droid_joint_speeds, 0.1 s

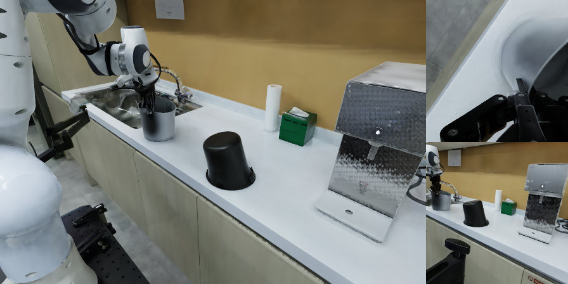R joints 10 13 28 -119 -9 142 95, 497 380 133, 14 11 -98, 79 59 18, 5. Camera 25 -468 520, 61 63 -48, 71 -70 0

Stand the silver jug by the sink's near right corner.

[0.00, 0.00, 0.00, 0.00, -0.04, 0.00, 0.03, 1.00]
